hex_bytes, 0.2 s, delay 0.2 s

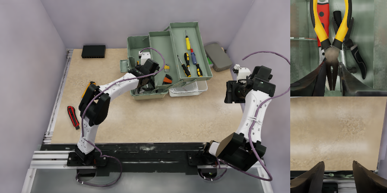R 421 756 401, -1 88 48, 100 0 1, 46. L -9 852 603, -6 65 75, 100 0 8, 23. Camera 972, 0 88 48, 100 0 0

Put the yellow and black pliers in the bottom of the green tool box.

8008008008008008007CB7C37FE8347FF7E580B996
